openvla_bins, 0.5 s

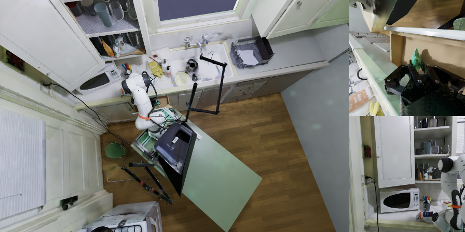R -210 -162 1911, 61 -3 79, -71 42 57, 31. Camera 1689, 0 -27 -96

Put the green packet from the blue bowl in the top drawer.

128 130 135 128 127 129 0
